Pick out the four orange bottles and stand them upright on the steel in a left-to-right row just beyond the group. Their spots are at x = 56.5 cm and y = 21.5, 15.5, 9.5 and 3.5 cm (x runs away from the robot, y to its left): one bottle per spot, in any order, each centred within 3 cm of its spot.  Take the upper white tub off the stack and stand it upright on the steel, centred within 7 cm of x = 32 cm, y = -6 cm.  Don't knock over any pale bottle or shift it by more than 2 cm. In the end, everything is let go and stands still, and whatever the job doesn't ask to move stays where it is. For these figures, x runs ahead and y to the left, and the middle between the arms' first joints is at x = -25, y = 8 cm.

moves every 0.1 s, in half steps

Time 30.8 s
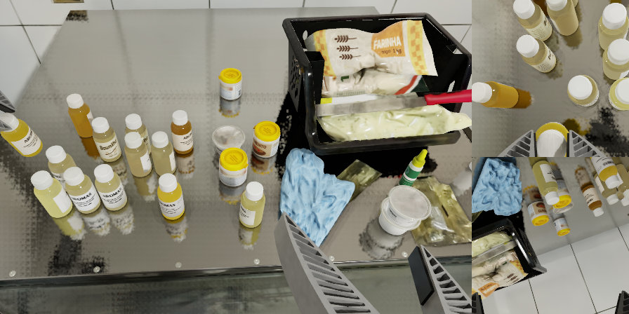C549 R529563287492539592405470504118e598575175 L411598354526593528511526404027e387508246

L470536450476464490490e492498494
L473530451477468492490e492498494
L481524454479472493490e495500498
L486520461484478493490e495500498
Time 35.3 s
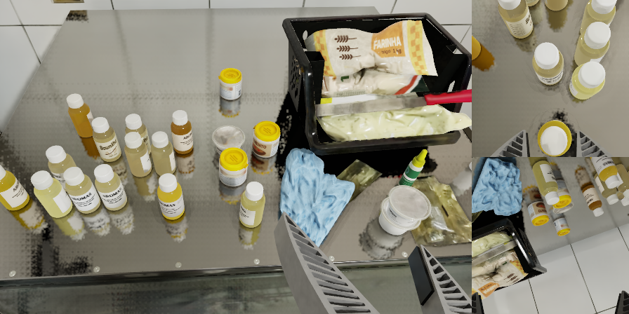C549 R529563287492539592405470504118e598575175 L404605341525596516537506407041e387506244

L480520491502516520500e504492495
L469526486503524532500e508486491
L464524487506532542500e510480487
L461520489508540547500e511476485
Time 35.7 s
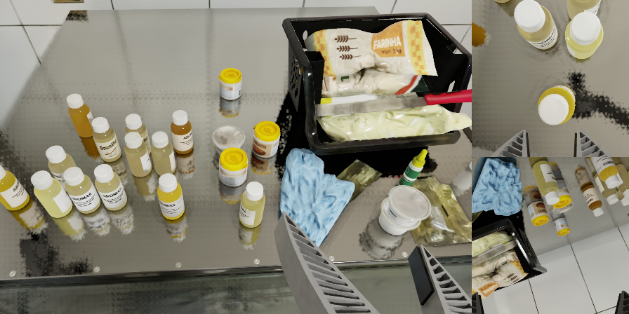C549 R529563287492539592405470504118e598575175 L396609339503599516517516403041e389503243

L464514493509546550500e514476484
L468504499510552552500e515474480
L480494506510556552500e517474481
L493488512511560551500e518474479
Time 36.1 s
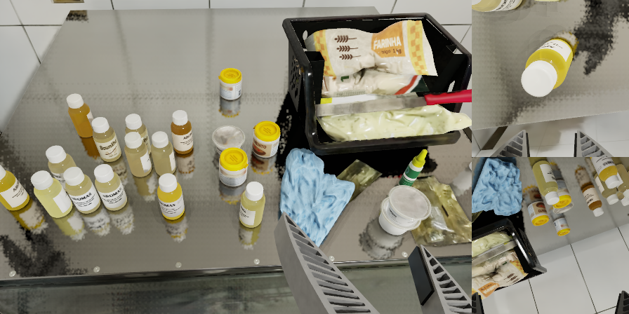C549 R529563287492539592405470504118e598575175 L390609341474592529473522406041e392498239

L508484512510562548500e516474479
L526482509509562545500e516474479
L539486506507560540500e516478479
L546490500506556537500e515480480
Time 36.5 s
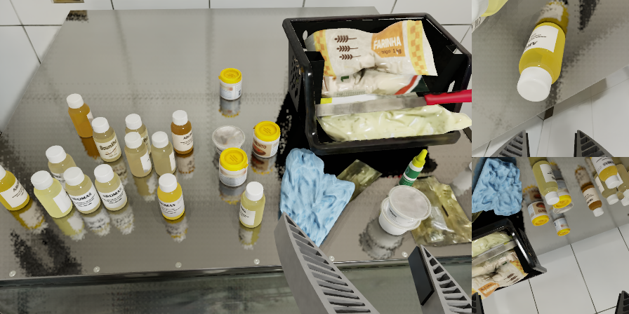C549 R529563287492539592405470504118e598575175 L394605344463579549431512429041e395494235

L548494495504550530500e512482483
L545500491501540522500e511486485
L534502491499530517500e508490491
L521502492500518511500e505494493
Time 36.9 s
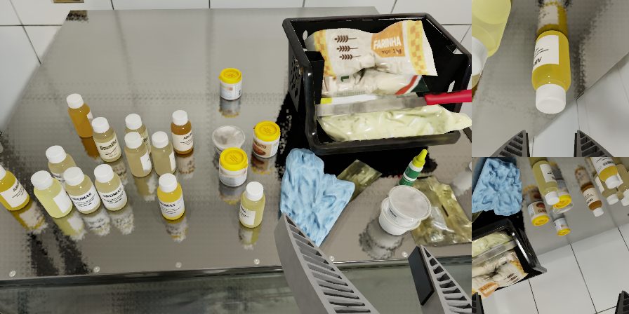C549 R529563287492539592405470504118e598575175 L403604343466572560414502449041e396491232

L508504492500508504500e502498496
L502504496
hold
hold
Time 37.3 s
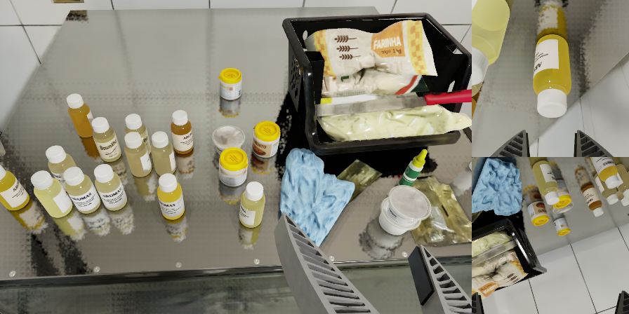C549 R529563287492539592405470504118e598575175 L403604343467572561413501451041e397491232

hold
L498514499
L498526499
L499528497
L501528498
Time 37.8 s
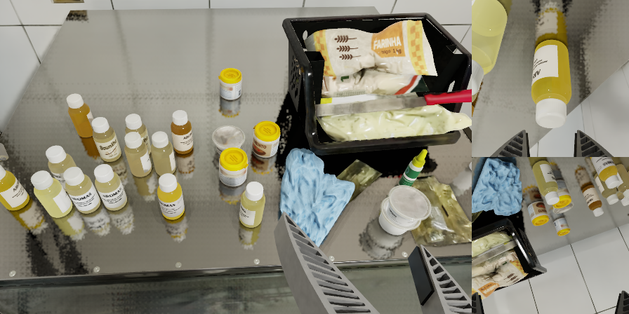C549 R529563287492539592405470504118e598575175 L403608343467572561413501451041e397492234

L500532500
L499526497
L499520497
L501518498
